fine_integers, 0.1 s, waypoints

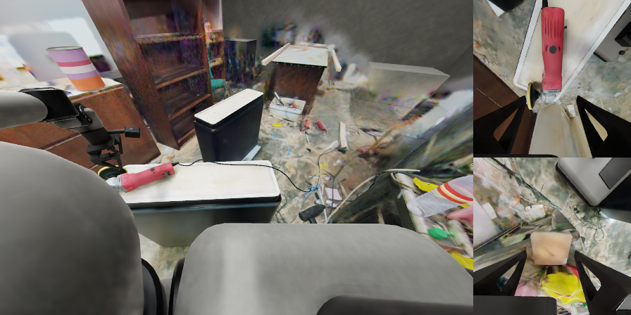R -32 -517 743, -1 0 -100, 78 63 -1, 85. L 402 492 843, 0 0 -100, -86 -50 0, 87. Base. Camera 63 61 1202, 70 -1 -71, 0 -100 1
-3191,-51713,74297,-13471,-28258,48,8518,40155,49244,84294,27216,-15625,-42,8700,0,0,0

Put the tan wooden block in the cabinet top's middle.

-3236,-51707,73202,-13454,-28254,56,8560,40165,49161,84228,27116,-15621,-86,8842,-2,-3,-7
